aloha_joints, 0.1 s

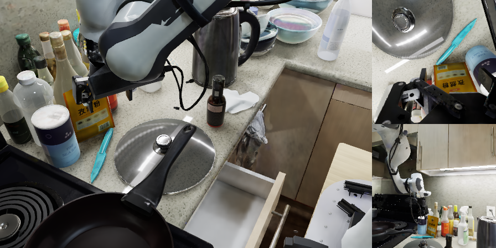R joints 2 12 3 -122 -13 145 47, 618 41 175, 21 -10 -97, 50 86 2, 87. Camera 166 477 669, 37 -64 -68, -86 -50 0
[0.037, 0.204, 0.058, -2.131, -0.225, 2.538, 0.816, 0.99]

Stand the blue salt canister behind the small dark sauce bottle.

[0.101, 0.314, 0.051, -1.978, -0.282, 2.464, 0.961, 0.99]
